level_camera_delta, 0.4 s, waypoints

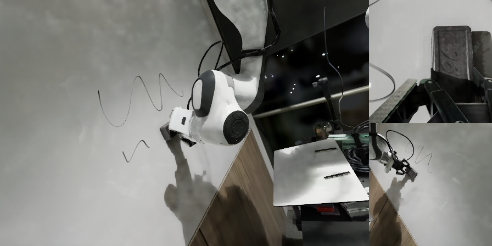R -95 120 666, -45 0 90, -1 100 0, 47. Camera 444, -9 18 98, 90 43 0

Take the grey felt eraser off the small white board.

R441492420502501500460
